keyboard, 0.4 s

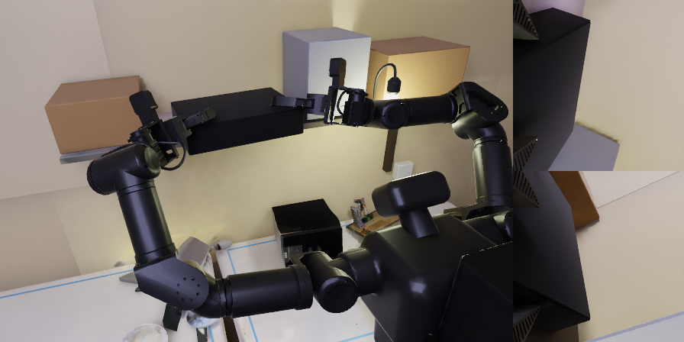R 40 343 1039, -83 10 56, 55 37 75, 108. L -180 343 952, 29 10 95, 90 -37 -23, 108. Camera 1060, -2 48 87, 100 4 0

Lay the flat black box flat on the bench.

R> d29 r5 s39 i3 q5 j1 L> d28 r5 s40 i3 j1
